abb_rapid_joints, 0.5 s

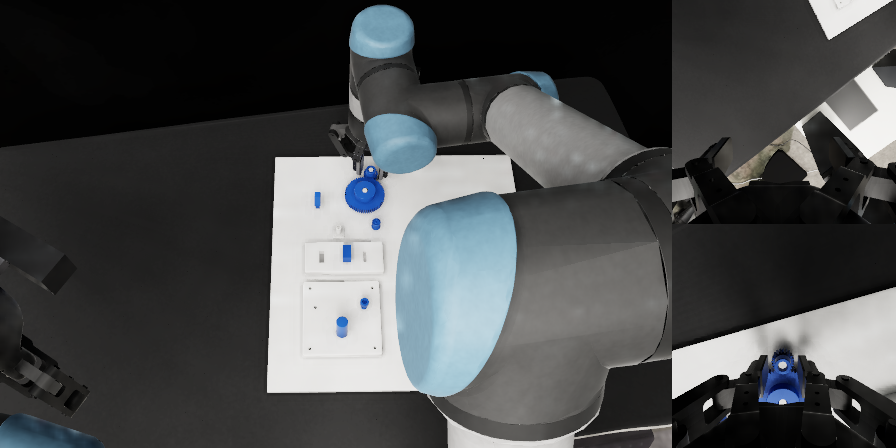R joints -183 -54 92 -127 -90 24, 666 -150 38, 0 0 -100, -45 -89 0, 28. L joints -204 -117 116 -90 -91 18, 330 249 317, 0 -2 -100, -66 -75 1, 85. Camera 116 16 900, 47 -9 -88, -20 -98 0
T_ROB_R: MoveAbsJ [-182.9,-54.3,91.6,-127.4,-90.1,23.8], vmax, fine, tool0;
T_ROB_R: g_MoveTo 28.1;
T_ROB_L: MoveAbsJ [-203.7,-116.7,115.9,-89.8,-90.9,18.1], vmax, fine, tool0;
T_ROB_L: g_MoveTo 85.0;

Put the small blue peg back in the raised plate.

T_ROB_R: MoveAbsJ [-182.8,-57.5,91.5,-124.3,-90.1,24.0], vmax, fine, tool0;
T_ROB_R: g_MoveTo 28.2;
